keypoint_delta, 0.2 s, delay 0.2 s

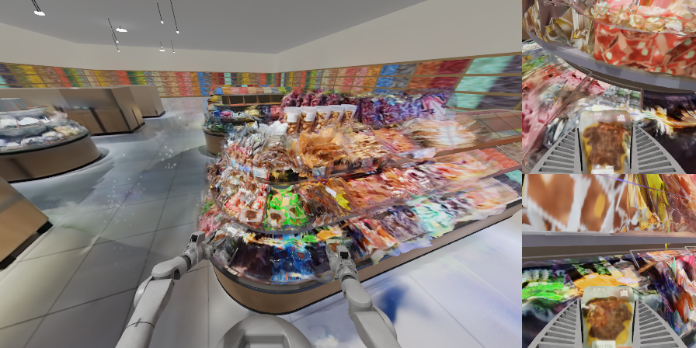R 408 765 449, 26 47 84, 96 -23 -17, 66. L -232 750 492, 29 54 79, 95 -10 -28, 64. Base. Camera 1551, 0 55 84, 100 -1 0

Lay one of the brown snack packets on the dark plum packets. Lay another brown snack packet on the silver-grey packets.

R508514514506499500497500500 L499520514496498503505499500 B500500500
